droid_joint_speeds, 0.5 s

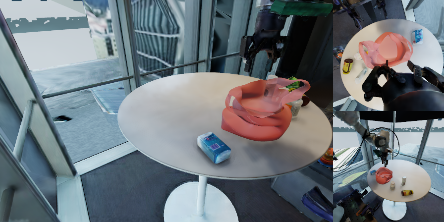R joints 6 10 -4 -123 7 130 21, 552 38 209, -4 10 -99, 37 93 8, 71. Camera 266 549 375, 75 -43 -51, -53 -85 -5

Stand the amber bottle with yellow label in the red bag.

[-0.14, 0.10, -0.10, 0.17, 0.04, -0.19, -0.13, 0.19]
